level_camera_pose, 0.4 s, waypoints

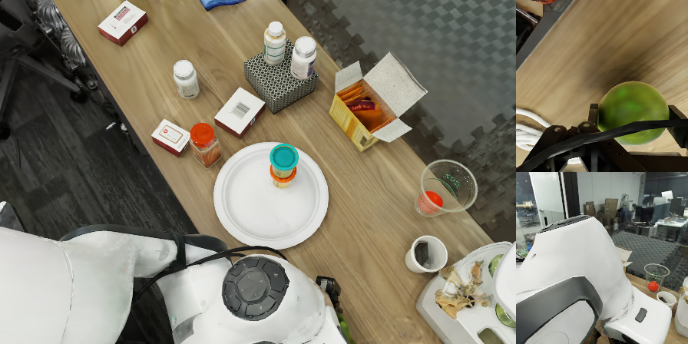R 124 791 36, 37 92 -9, 24 0 97, 62. Camera 833, 0 93 38, 100 0 0
R531698259537592491524500597062

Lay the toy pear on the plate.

R510689295537593500497501600022
